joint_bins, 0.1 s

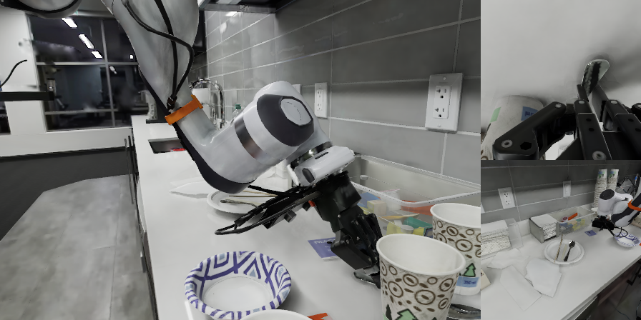R joints 10 32 -37 -118 -38 159 95, 572 -339 17, 8 -58 -81, 99 15 -1, 13. Camera 142 -521 302, 63 74 -22, 76 -65 -4

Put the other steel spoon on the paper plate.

134 123 127 126 127 123 131 0
